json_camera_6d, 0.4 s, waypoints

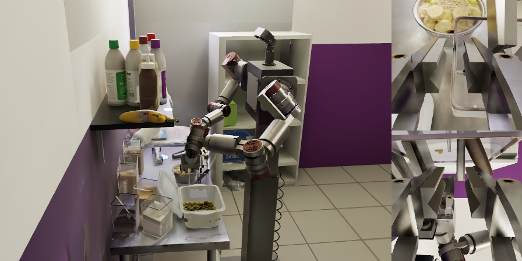R 16 164 1702, 3 60 -80, 100 -2 3, 20. L -32 192 1709, -6 34 94, 99 -7 8, 17. Camera 891, 0 -94 -34
{"right": {"position": [0.016, 0.164, 1.702], "rotation": [0.002, 0.800, 0.600, 0.999, -0.021, 0.025], "gripper": 0.020}, "left": {"position": [-0.032, 0.192, 1.709], "rotation": [-0.090, -0.940, 0.330, 0.994, -0.067, 0.082], "gripper": 0.017}}

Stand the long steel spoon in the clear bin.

{"right": {"position": [0.014, 0.109, 1.757], "rotation": [-0.005, 0.793, 0.610, 0.999, -0.018, 0.033], "gripper": 0.022}, "left": {"position": [-0.027, 0.170, 1.667], "rotation": [-0.091, -0.940, 0.330, 0.994, -0.066, 0.084], "gripper": 0.017}}
